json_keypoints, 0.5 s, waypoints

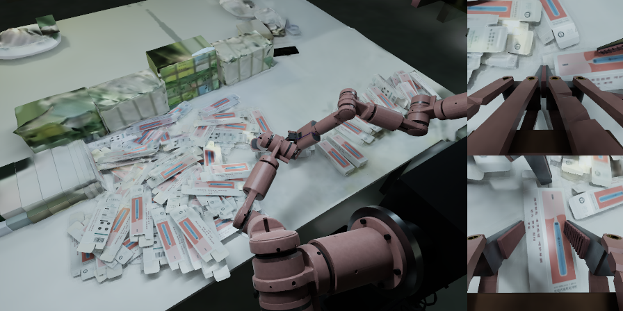R 512 -18 20, 45 33 -83, 81 -55 22, 61. L 563 59 19, 48 -32 -82, -57 -82 -1, 0. Camera -84 573 962, 55 -33 -77, -51 -86 0
{"right": {"points": [458.0, -57.8, 119.9, 479.1, 4.2, 11.5, 544.2, -40.1, 28.9]}, "left": {"points": [505.5, 97.5, 117.3, 557.3, 50.5, 19.3, 568.7, 67.0, 19.5]}}

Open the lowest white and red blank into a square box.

{"right": {"points": [470.1, -67.1, 115.3, 475.1, 1.3, 4.6, 562.4, -44.8, 26.2]}, "left": {"points": [505.6, 97.6, 117.4, 557.4, 50.5, 19.4, 568.7, 67.0, 19.6]}}
